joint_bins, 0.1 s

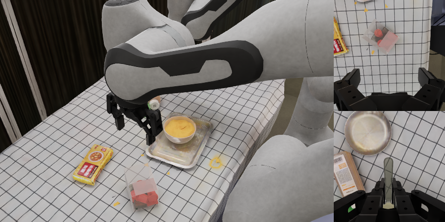R joints 12 1 -11 -137 -15 141 32, 512 -271 181, 7 -17 -98, -91 -42 1, 8. L joints 0 -41 0 -154 1 113 46, 327 247 310, -1 1 -100, -100 3 1, 85. Camera -42 672 859, 42 -64 -65, -84 -55 0

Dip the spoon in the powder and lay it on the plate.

115 146 131 148 149 116 106 0 128 128 128 128 128 128 128 255
